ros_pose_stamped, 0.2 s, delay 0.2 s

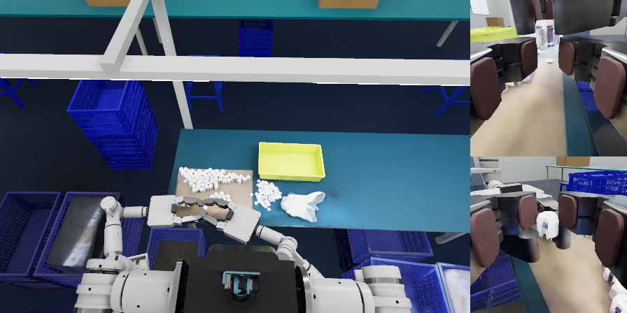R 424 197 109, 42 90 -11, 90 -42 -5, 25. L 419 182 72, 8 -100 0, -100 -8 -6, 31. Camera -89 2 1332, 55 3 -83, 4 -100 -1
right_pose: {position: {x: 0.4241, y: 0.1975, z: 0.1088}, orientation: {x: -0.638, y: -0.385, z: -0.552, w: 0.375}}
right_gripper: {position: 0.0255}
left_pose: {position: {x: 0.4194, y: 0.1820, z: 0.0718}, orientation: {x: 0.505, y: -0.495, z: 0.533, w: 0.464}}
left_gripper: {position: 0.0312}

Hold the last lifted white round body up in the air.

right_pose: {position: {x: 0.4262, y: 0.1966, z: 0.1092}, orientation: {x: -0.636, y: -0.386, z: -0.554, w: 0.373}}
right_gripper: {position: 0.0250}
left_gripper: {position: 0.0261}
